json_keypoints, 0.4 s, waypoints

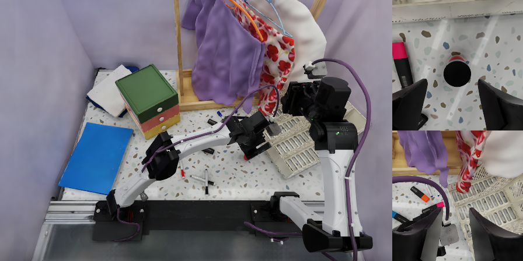R 293 -290 365, 90 9 -42, 8 -100 -3, 40. L 241 -209 99, 21 -51 -83, -92 -38 0, 73. Camera -167 11 968, 49 0 -87, 0 -100 0
{"right": {"points": [185.0, -300.8, 415.1, 290.9, -260.4, 365.6, 295.9, -319.9, 363.9]}, "left": {"points": [215.5, -147.5, 198.5, 198.1, -226.7, 98.6, 283.6, -191.2, 98.5]}}

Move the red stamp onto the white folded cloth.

{"right": {"points": [185.0, -300.8, 415.1, 290.9, -260.2, 365.6, 295.9, -320.1, 363.9]}, "left": {"points": [213.5, -152.7, 202.4, 194.3, -232.1, 103.2, 280.2, -199.1, 102.8]}}
